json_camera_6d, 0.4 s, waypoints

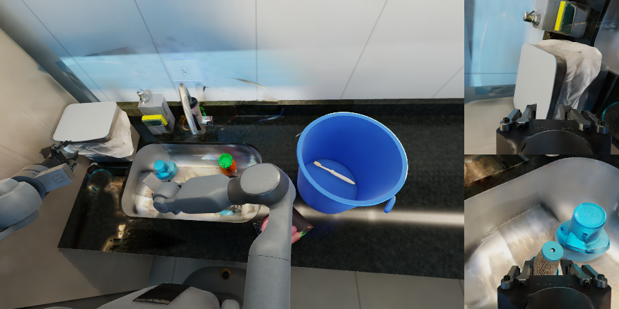R -315 146 1011, -37 3 93, 64 -71 28, 40. L -502 -23 721, -19 -42 89, 27 85 46, 37. Camera 842, -10 -45 -89
{"right": {"position": [-0.315, 0.146, 1.011], "rotation": [-0.669, -0.702, -0.243, 0.644, -0.711, 0.282], "gripper": 0.040}, "left": {"position": [-0.502, -0.023, 0.721], "rotation": [0.944, -0.325, 0.051, 0.266, 0.847, 0.461], "gripper": 0.037}}

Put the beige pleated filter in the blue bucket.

{"right": {"position": [-0.315, 0.138, 0.995], "rotation": [-0.671, -0.702, -0.240, 0.643, -0.712, 0.283], "gripper": 0.000}, "left": {"position": [-0.502, -0.023, 0.721], "rotation": [0.944, -0.325, 0.052, 0.266, 0.846, 0.461], "gripper": 0.036}}
